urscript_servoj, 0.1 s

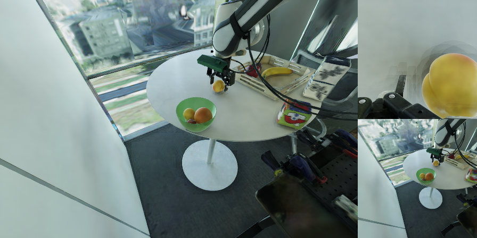R joints 15 36 -6 -103 4 139 85, 645 109 22, 0 0 -100, 98 21 0, 88. Camera 153 539 448, 65 -26 -71, -44 -90 -8
servoj([0.2654, 0.6250, -0.1046, -1.8015, 0.0784, 2.4248, 1.4765])
rq_move(0)

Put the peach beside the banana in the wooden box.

servoj([0.2654, 0.6250, -0.1046, -1.8015, 0.0821, 2.4248, 1.4759])
